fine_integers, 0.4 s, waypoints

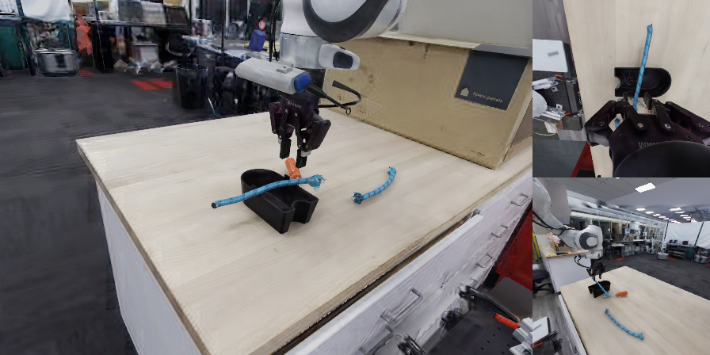R 515 164 139, -2 0 -100, 100 3 -2, 42. Camera 103 558 390, 69 -56 -47, -59 -80 9
51483,16382,13892,-21804,-22484,232,4239

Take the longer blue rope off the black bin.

53059,17362,12238,-22984,-21411,-52,4221
